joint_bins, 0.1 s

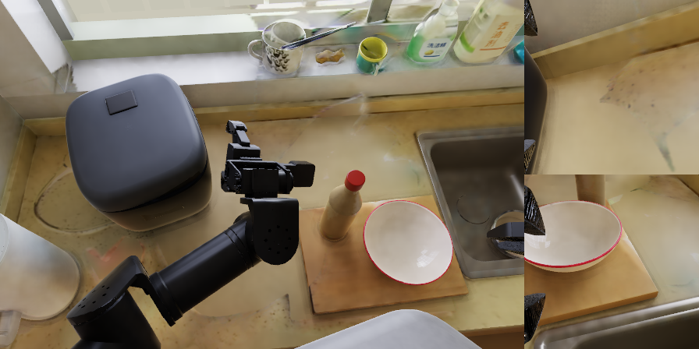R joints 2 -103 26 -87 -121 52 33, 339 -427 144, 28 64 -72, -16 -71 -69, 55. L joints -46 7 -69 -73 -83 60 -73, 616 81 94, 69 28 -67, -72 19 -67, 92. Camera 149 34 821, 48 -4 -88, -8 -100 0

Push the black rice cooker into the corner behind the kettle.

128 128 128 128 128 128 128 154 126 125 125 136 136 135 130 255
